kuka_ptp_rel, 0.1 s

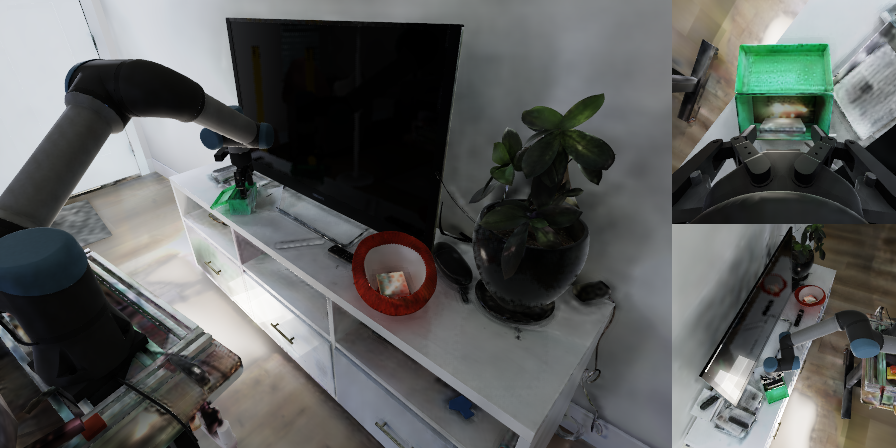R joints -169 -29 61 -123 -90 -102, 762 291 272, 0 0 -100, 92 40 0, 85. Camera -174 -625 882, 74 43 -53, 47 -88 -5

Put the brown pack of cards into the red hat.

PTP_REL {A1 0.00, A2 0.31, A3 0.02, A4 -0.37, A5 0.00, A6 0.01}
GRIP(85.0)
